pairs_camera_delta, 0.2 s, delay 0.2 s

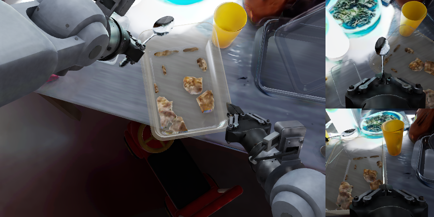R 145 -7 751, -21 -51 84, 98 -11 18, 2. L -47 -132 726, 26 -9 96, 76 63 -15, 7. Camera 811, 0 -23 -97

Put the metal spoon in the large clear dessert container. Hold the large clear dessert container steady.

R: position x=+0 y=+0 z=+0 rotation rx=+0.0 ry=-0.1 rz=+0.0 grip=-2 | L: position x=+55 y=+23 z=+27 rotation rx=+0.7 ry=+1.4 rz=+1.4 grip=-7
